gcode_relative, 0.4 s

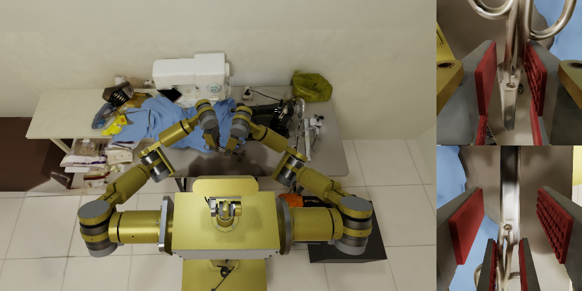R 434 -26 129, 3 16 -99, -97 23 0, 40. L 449 27 128, -2 -14 -99, 97 -23 1, 21. Camera -168 13 1335, 46 0 -89, -1 -100 -1

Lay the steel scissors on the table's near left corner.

T1 G91 G1 X11.6 Y-76.3 Z19.8 A-7.2 B1.6 C0.9 S48.7
T2 G91 G1 X6.3 Y77.2 Z-9.7 A-0.6 B0.2 C0.5 S0.0
